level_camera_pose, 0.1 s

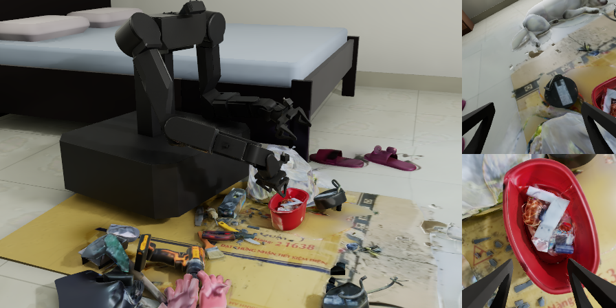R 165 771 1713, 33 90 29, 70 -2 -71, 62. L 275 613 1940, 76 40 -51, -64 32 -70, 99. Camera 898, 0 34 94, 100 0 0
R541693678533590529570498429062 L569653735576540449436532430099

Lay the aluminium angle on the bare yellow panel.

R543694680533590529571497429063
